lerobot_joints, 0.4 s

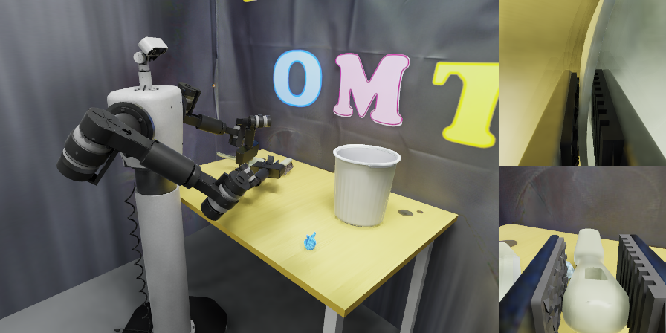R joints -39 107 5 -62 -77 8 126, 476 314 114, 31 95 2, 95 -31 1, 22. L joints 27 56 -23 -108 107 -121 -38, 319 398 45, -14 28 -95, 52 84 17, 6. Camera 504 -1153 627, -10 93 -34, 99 10 0
{"right_j1.pos": -38.5, "right_j2.pos": 107.2, "right_j3.pos": 5.4, "right_j4.pos": -61.7, "right_j5.pos": -76.6, "right_j6.pos": 7.6, "right_j7.pos": 125.8, "right_grip.pos": 28, "left_j1.pos": 27.0, "left_j2.pos": 56.3, "left_j3.pos": -22.7, "left_j4.pos": -108.3, "left_j5.pos": 107.4, "left_j6.pos": -121.4, "left_j7.pos": -38.0, "left_grip.pos": 7}

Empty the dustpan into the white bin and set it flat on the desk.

{"right_j1.pos": -38.5, "right_j2.pos": 107.4, "right_j3.pos": 4.7, "right_j4.pos": -62.0, "right_j5.pos": -73.2, "right_j6.pos": 8.6, "right_j7.pos": 123.4, "right_grip.pos": 0, "left_j1.pos": 27.1, "left_j2.pos": 56.4, "left_j3.pos": -23.0, "left_j4.pos": -108.3, "left_j5.pos": 107.5, "left_j6.pos": -121.6, "left_j7.pos": -37.8, "left_grip.pos": 0}
